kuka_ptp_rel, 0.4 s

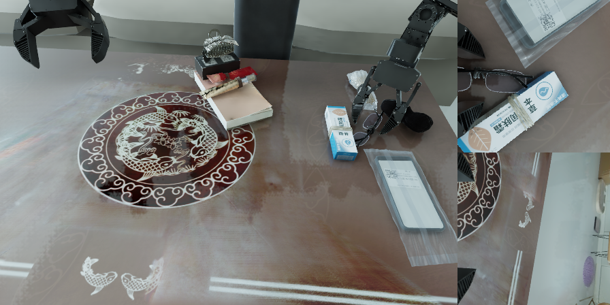R joints 9 -10 -17 -115 9 44 41, 472 -337 191, 78 23 -58, 28 -96 0, 94. L joints -28 60 -72 -99 64 30 14, 353 251 16, 37 -23 -90, -53 -85 0, 53. Camera 893 -14 493, -66 -7 -75, -11 99 1

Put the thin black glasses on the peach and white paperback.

L: PTP_REL {A1 -0.20, A2 -0.11, A3 -0.09, A4 0.18, A5 -0.15, A6 0.12, A7 -0.26}
L: GRIP(42.4)
